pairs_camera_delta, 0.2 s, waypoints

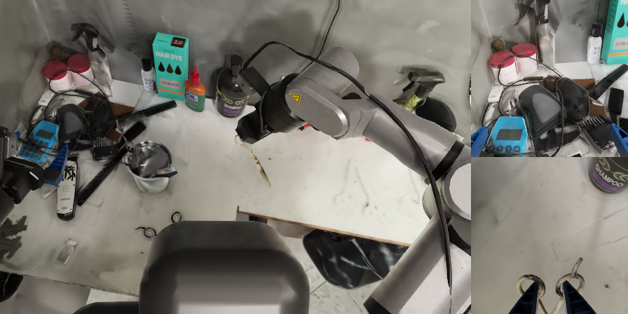R 26 -45 873, -41 24 88, 76 -44 47, 20. L -404 -28 825, 19 -67 72, 97 26 -1, 101. Camera 863, 10 -50 -86

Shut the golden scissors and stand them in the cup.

R: position x=-29 y=-11 z=-16 rotation rx=+3.0 ry=-2.5 rz=+0.6 grip=-20
